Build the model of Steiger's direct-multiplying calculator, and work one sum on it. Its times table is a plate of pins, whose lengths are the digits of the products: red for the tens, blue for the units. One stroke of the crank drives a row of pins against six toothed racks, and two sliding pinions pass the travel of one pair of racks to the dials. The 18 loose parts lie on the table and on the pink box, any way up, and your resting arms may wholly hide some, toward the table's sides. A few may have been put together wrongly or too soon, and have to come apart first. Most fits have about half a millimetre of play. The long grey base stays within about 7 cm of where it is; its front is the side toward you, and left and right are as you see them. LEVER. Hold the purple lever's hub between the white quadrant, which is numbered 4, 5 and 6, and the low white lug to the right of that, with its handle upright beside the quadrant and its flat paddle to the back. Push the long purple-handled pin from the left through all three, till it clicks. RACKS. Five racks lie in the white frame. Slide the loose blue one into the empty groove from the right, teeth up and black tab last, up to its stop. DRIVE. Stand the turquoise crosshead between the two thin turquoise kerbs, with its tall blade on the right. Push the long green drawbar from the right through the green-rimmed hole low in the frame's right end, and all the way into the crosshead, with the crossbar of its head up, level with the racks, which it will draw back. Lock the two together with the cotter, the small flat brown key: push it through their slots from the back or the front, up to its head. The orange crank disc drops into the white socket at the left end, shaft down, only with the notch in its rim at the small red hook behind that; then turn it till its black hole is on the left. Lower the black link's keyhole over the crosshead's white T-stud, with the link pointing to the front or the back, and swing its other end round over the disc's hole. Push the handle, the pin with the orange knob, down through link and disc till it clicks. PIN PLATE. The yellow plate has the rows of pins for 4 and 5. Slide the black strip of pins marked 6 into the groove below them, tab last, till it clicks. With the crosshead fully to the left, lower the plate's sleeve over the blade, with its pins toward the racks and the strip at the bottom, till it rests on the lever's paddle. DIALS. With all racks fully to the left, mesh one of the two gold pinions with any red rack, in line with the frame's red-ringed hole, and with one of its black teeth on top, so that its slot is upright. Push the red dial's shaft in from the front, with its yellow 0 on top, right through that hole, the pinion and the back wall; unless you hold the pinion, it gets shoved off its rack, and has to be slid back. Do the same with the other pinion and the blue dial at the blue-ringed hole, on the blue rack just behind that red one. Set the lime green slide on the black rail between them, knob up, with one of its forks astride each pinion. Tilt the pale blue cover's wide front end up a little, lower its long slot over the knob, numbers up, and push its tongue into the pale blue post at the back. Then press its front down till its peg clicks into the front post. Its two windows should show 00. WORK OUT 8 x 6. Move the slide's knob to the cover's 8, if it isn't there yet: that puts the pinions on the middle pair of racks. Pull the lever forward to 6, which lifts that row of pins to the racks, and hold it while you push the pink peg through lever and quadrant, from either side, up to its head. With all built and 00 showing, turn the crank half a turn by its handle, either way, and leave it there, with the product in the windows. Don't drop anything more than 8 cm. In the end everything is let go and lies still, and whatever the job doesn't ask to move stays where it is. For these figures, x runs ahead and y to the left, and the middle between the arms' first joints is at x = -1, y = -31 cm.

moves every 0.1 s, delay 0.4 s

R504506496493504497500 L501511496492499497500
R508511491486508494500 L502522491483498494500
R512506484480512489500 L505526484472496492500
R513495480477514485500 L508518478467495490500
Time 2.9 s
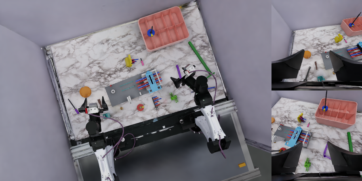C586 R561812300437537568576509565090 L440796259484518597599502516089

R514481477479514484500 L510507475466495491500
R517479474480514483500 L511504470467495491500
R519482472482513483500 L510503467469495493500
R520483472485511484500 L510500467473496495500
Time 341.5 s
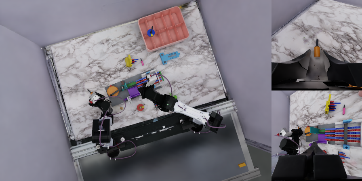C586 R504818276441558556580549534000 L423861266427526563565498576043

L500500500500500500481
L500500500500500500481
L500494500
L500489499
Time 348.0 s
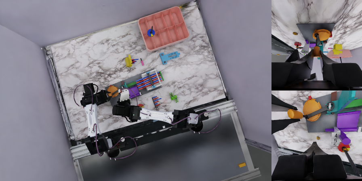C586 R475843249461583540591528529000 L456841264528595511462500593020

L496507500
L496507500
L496506500
L496505501
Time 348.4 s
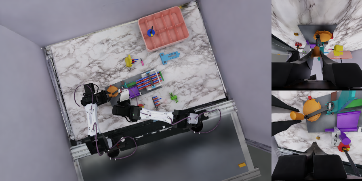C586 R475843249461583540591528529000 L456842263529595510462502593020

L496504501
L496504501
L496504501
L496504501
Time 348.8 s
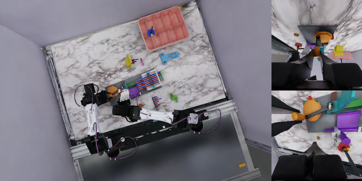C586 R475843249461583540591528529000 L456843263529595510462502593020

L496504501
L496504501
L497503501
L497503501
L497503501
L497503501
L497503501
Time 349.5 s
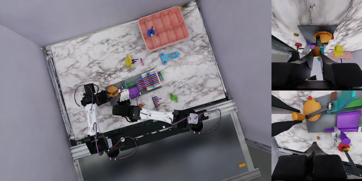C586 R475843249461583540591528529000 L456843263529595510462502593019

L497503501
L497503501
L497503501
L497503501
L497503501
L497503501
L497503501
L497503501
L497503501
L497503501
L498499500
L498496500
L498492500
L499488500
L499485499
L499483499
L499483500
L499483500
L499483500
L500483500
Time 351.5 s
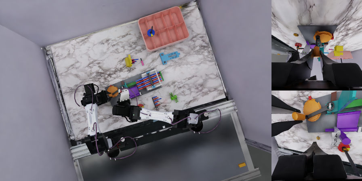C586 R475843249461583540591528529000 L456843263529595510462502593020

L501484500
L503487499
L503492499
L503496500
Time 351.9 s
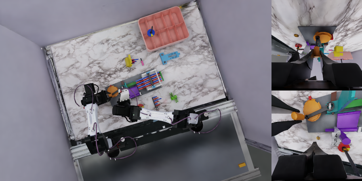C586 R475843249461583540591528529000 L455843263526596509462501593020

L502499501
L502500502
L502500502
L501500502
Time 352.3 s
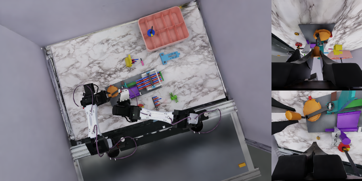C586 R475843249461583540591528529000 L455839263525596510463500593020

L501500502
L501501502
hold
hold
hold
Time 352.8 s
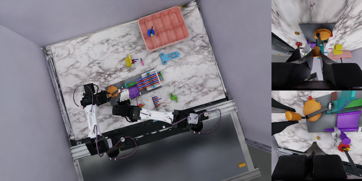C586 R475843249461583540591528529000 L456839263526596510462501593020

hold
L497504502
L495506503501500500490
L494507503
L494509502
L495509501
L496509499
L497509498
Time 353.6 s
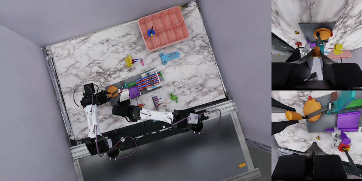C586 R475843249461583540591528529000 L456839263526596511462500593020

L497509497
L497509497
L497509497
L497508496
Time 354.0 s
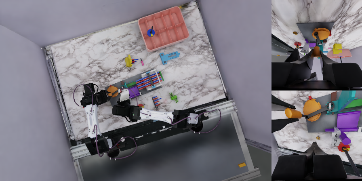C586 R475843249461583540591528529000 L456839264526596512462499593020

L498507496
L499505496
L500503497
L500501498
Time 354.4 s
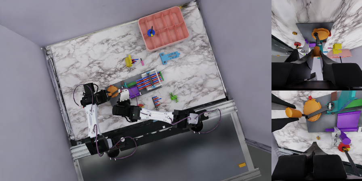C586 R475843249461583540591528529000 L455839265526596512463498593020

L500501499
hold
hold
hold
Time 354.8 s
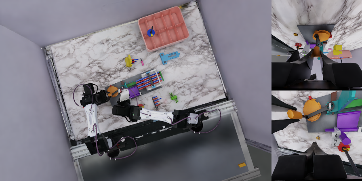C586 R475843249461583540591528529000 L455841264527596511463500593020

hold
L499501501
L499502501
L499504501
L499504501
L499505501
L499504501
L500504501
L500504501
L500504500
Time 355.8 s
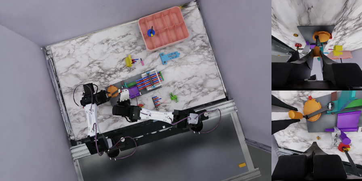C586 R475843249461583540591528529000 L455842264527596511463500593020

L500505500
L500504500
hold
hold
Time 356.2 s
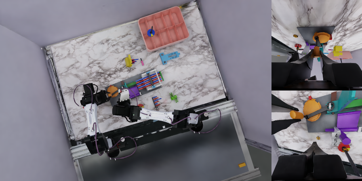C586 R475843249461583540591528529000 L455843264527596511463500593020

hold
hold
hold
hold
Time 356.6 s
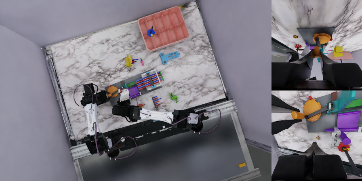C586 R475843249461583540591528529000 L455844264527596511463500593020

L503500501
L505501502
L505501501
L503500501
L502500501
L502500501
L502500501
L502499501
